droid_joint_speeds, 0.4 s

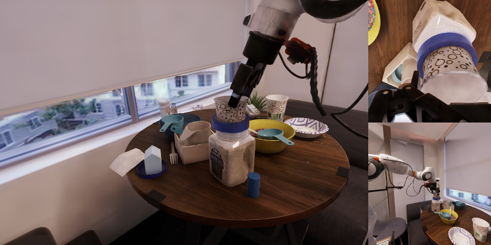R joints 6 -5 7 -111 6 125 0, 597 163 217, 31 16 -94, -23 97 9, 87. Camera 303 626 393, 68 -63 -38, -70 -71 -7

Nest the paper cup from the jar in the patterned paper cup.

[0.00, 0.00, 0.00, 0.00, 0.00, 0.00, 0.00, 0.00]
